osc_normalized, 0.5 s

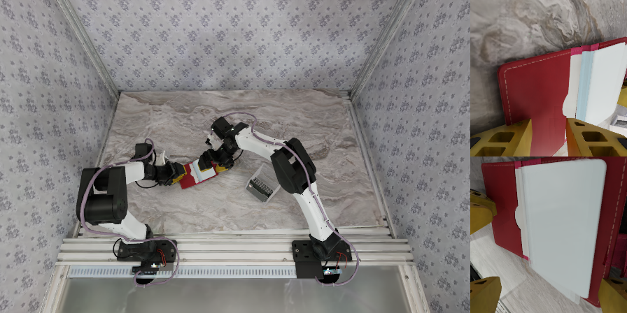R 300 98 42, -24 57 -79, 31 -72 -62, 70. L 287 209 21, 29 -65 -71, 28 -65 71, 22. Camera -167 -1 955, 50 0 -87, 0 -100 0

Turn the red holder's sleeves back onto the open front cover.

[-0.014, 0.029, 0.030, 0.000, 0.000, 0.000, -0.50, 0.000, 0.002, 0.000, 0.000, -0.003, 0.000, 0.53]
